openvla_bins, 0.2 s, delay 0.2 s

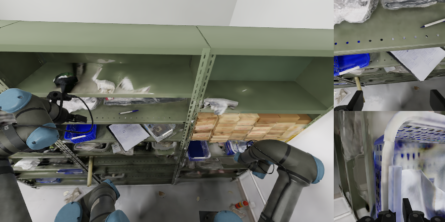R 730 380 1242, 0 15 99, 4 -99 15, 13. L -462 52 699, 0 26 97, 100 5 -1, 88. Camera 1361, 3 -70 -72

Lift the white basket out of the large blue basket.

137 129 129 128 128 128 0 128 128 128 128 128 128 255
